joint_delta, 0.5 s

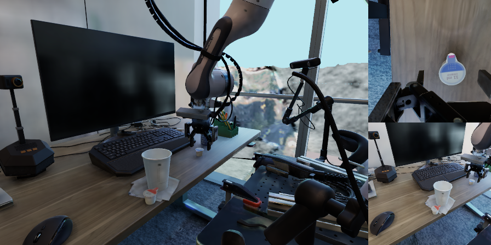R joints 4 36 -10 -117 10 153 68, 584 -70 36, 0 1 -100, 99 14 1, 76. Camera 120 610 340, 61 -76 -23, -78 -63 0

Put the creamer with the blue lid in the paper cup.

R504509498505498501505462
